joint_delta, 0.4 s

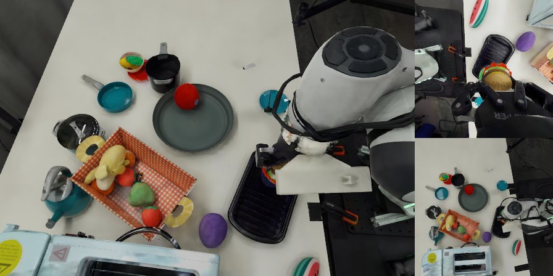R joints -16 -24 25 -155 12 132 84, 376 51 192, -2 -2 -100, 100 9 -2, 66. Camera 527 268 731, 3 -46 -89, -100 -6 0

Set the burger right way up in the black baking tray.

R502593560512492593559460
